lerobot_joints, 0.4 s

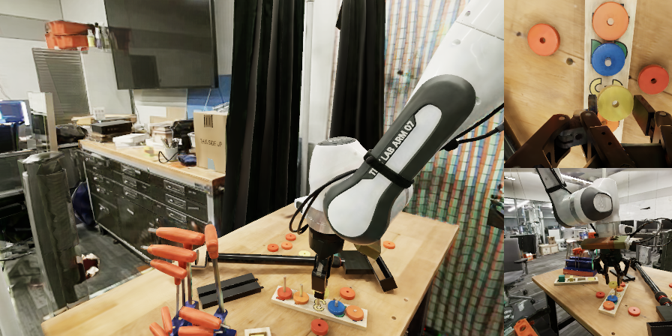R joints -6 -6 0 -157 -9 155 -20, 410 -46 67, 5 -8 -100, -37 92 -9, 35. Camera 132 450 497, 68 -68 -26, -71 -71 -1
{"j1.pos": -5.9, "j2.pos": -6.3, "j3.pos": 0.2, "j4.pos": -157.1, "j5.pos": -8.7, "j6.pos": 155.0, "j7.pos": -20.4, "grip.pos": 44}

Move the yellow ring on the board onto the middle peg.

{"j1.pos": -6.2, "j2.pos": -5.6, "j3.pos": 0.1, "j4.pos": -156.8, "j5.pos": -10.0, "j6.pos": 155.5, "j7.pos": -19.1, "grip.pos": 0}
